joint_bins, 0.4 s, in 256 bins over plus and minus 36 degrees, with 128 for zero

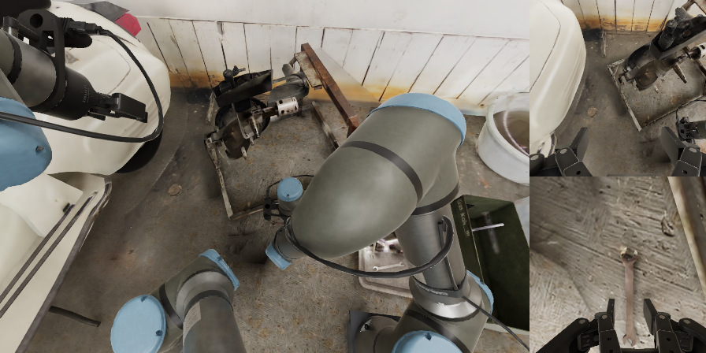R joints -38 -130 -129 -12 90 -42, 375 -14 25, 0 0 -100, 100 6 0, 39. L joints -46 -53 -110 -85 72 41, 372 340 617, 49 2 -87, 0 -100 -2, 88. Camera 73 0 939, 49 10 -87, 11 -99 -5

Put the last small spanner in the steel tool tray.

128 125 128 130 128 128 111 128 128 128 128 128 128 255
